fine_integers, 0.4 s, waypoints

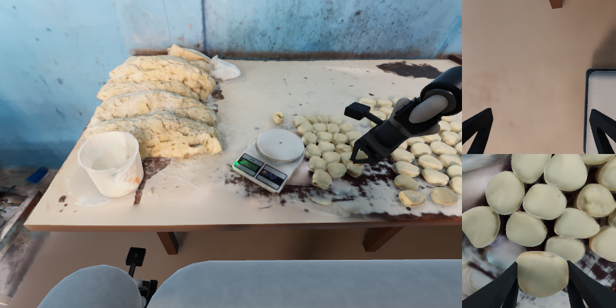R 473 -282 81, 25 18 -95, 61 -79 1, 42. L 238 339 -227, 32 22 -92, -2 -97 -24, 89. Base. Camera 62 60 515, 70 -1 -72, -1 -100 0
47326,-28165,8141,-28560,-9696,-4622,4168,23795,33918,-22706,-28665,791,-4728,8939,0,0,0

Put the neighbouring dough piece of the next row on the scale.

53933,-15595,7389,-28377,-9951,-4559,3957,23805,33920,-22727,-28662,791,-4728,8939,0,0,11
